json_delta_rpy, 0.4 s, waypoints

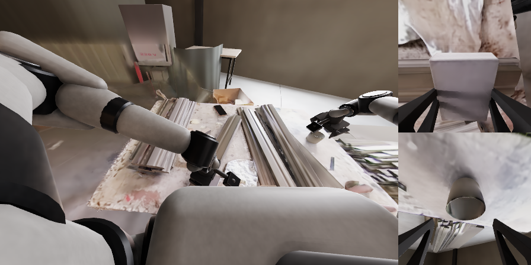R 496 -608 85, 10 -32 -94, 96 27 1, 85. L 234 39 76, -2 0 -100, -87 49 2, 64. Base. Camera 64 61 510, 70 0 -72, 1 -100 0

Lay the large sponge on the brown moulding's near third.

{"right": {"position": {"x": 0.0, "y": 0.1, "z": 0.1}}, "left": {"position": {"x": 0.4, "y": 1.8, "z": -4.0}, "rotation": {"roll": 0.2, "pitch": -0.3, "yaw": 0.3}, "grip": 0.97}, "base": {"forward": -0.1, "left": 0.2, "turn_left": 0.0}}
